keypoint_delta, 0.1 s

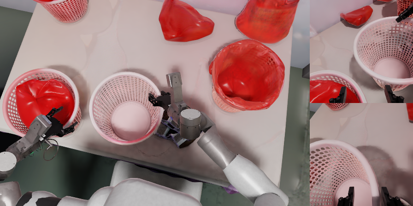R 9 1086 350, -43 67 60, 90 32 29, 48. L -315 1001 239, 55 51 67, 69 17 -70, 69. Camera 1355, 0 96 28, 100 0 0

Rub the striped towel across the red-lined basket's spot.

R509461499495498500504500503 L500500500503501497497499503
